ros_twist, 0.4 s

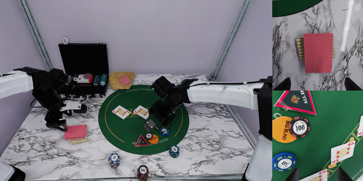R 285 -101 77, 21 29 -93, 63 69 36, 53. L 244 288 107, 2 -18 -98, -99 -11 1, 78. Camera -160 -6 637, 76 0 -65, 0 -100 1

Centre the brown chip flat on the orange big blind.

right_twist: {linear: {x: -0.039, y: 0.061, z: 0.003}, angular: {x: -0.22, y: 0.23, z: -0.06}}
right_gripper: {position: 0.054}
left_twist: {linear: {x: 0.000, y: 0.000, z: -0.002}, angular: {x: 0.00, y: 0.01, z: 0.00}}
left_gripper: {position: 0.080}
